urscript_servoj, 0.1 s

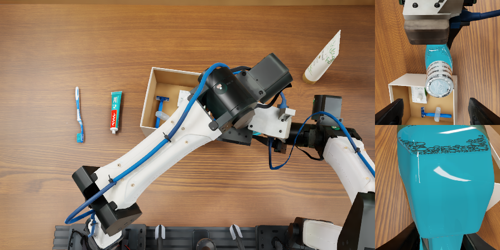R joints -5 84 40 -27 -64 -84, 273 -124 140, 24 88 -41, 96 -16 23, 31. L joints -54 110 124 -86 -1 49, 251 -74 279, 20 -24 -95, -96 17 -24, 60. Camera 31 37 927, 30 0 -95, 1 -100 0
servoj([-0.0938, 1.4599, 0.6896, -0.4666, -1.1179, -1.4578]) # right
rq_move(174) # right
servoj([-0.9417, 1.9215, 2.1674, -1.5027, -0.0236, 0.8613]) # left
rq_move(98) # left

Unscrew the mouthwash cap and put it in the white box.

servoj([-0.0948, 1.4569, 0.6883, -0.4615, -1.1345, -1.4586]) # right
rq_move(202) # right
servoj([-0.9417, 1.9215, 2.1664, -1.5015, -0.0230, 0.8613]) # left
rq_move(96) # left
